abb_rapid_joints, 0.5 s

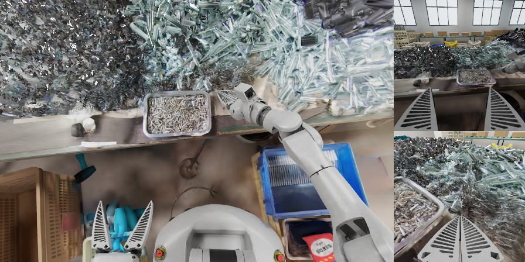R joints -1 -12 -54 -37 33 -14 22, 767 16 -8, 60 55 -58, 67 -74 0, 0. L joints 127 -4 -9 -164 -5 18 -5, 340 274 185, 93 4 -36, 4 -100 -1, 119. Camera 360 75 796, 30 3 -95, 3 -100 -2
T_ROB_R: MoveAbsJ [-0.7,-11.8,-54.3,-36.5,33.2,-14.3,22.4], vmax, fine, tool0;
T_ROB_R: g_MoveTo 0.0;
T_ROB_L: MoveAbsJ [127.2,-4.2,-8.5,-163.7,-4.9,17.6,-5.0], vmax, fine, tool0;
T_ROB_L: g_MoveTo 118.9;

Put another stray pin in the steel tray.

T_ROB_R: MoveAbsJ [-1.5,-14.1,-53.8,-42.3,33.7,-17.9,21.1], vmax, fine, tool0;
